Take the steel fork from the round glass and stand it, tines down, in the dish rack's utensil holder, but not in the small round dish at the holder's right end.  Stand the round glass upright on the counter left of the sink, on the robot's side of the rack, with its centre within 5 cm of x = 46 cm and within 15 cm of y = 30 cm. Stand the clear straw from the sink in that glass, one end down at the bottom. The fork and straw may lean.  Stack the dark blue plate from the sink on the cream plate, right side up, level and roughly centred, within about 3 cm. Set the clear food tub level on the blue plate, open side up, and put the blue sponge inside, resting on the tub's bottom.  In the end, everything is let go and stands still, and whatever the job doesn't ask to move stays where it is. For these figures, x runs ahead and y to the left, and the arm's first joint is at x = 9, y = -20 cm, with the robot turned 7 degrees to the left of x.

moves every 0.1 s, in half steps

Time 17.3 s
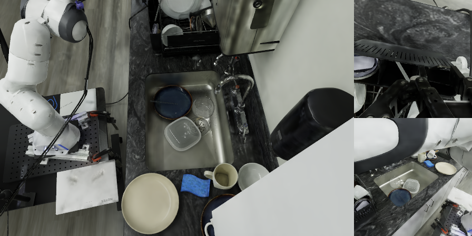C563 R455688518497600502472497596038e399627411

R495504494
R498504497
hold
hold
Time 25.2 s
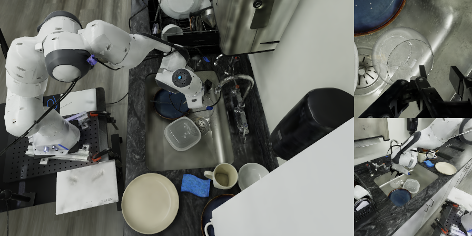C563 R534742406535588533563452562038e419620371

R512514503
R508510507
R504508509
R504506509
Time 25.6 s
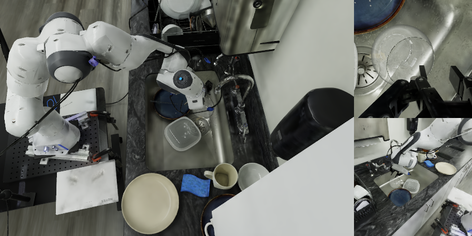C563 R535743405535588534563452561038e420621371

R504506509
R505506506
R502504503
hold
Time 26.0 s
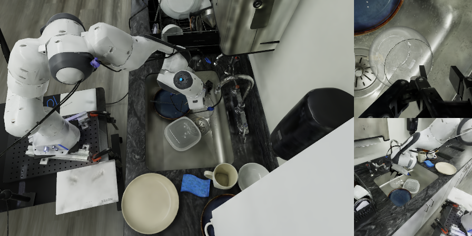C563 R535743406535587535562451561038e421622371

hold
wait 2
R509526508
R520552517
R529576525
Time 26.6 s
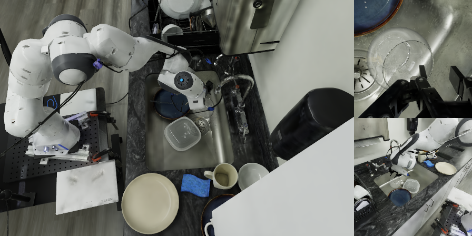C563 R536746408535587535562451561038e423624371

R535584526
R536580528
R531558521
R528536517
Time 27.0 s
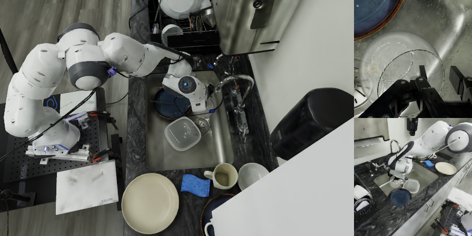C563 R539758411534587535563451561038e429632373

R518516511
R513504508
R508500507499500498462
R504500505499500498462
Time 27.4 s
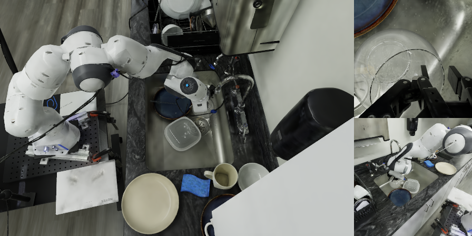C563 R541759411535587535563451560028e430635373

R501500504499500498466
R501502504499500498476
R500502503500500500487
R500502503498500501494
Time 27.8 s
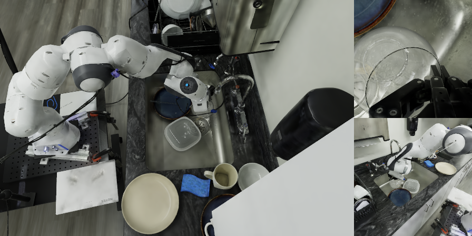C563 R542759412535587535562450560006e430635373

R498502501498500501494
R498502501498500501494
hold
hold
